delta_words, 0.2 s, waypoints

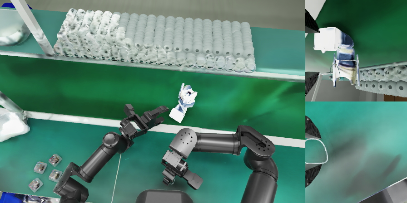R 85 1041 165, -2 100 -9, -60 -8 -80, 45. L 69 980 474, 75 42 52, 28 -90 33, 69. Camera 1096, 0 87 49, 100 0 0

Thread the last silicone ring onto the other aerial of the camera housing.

R right 10 up 20 away 30 tipnear 4 cw 20 tipright 1 close 10 L right 0 tipaway 0 open 1
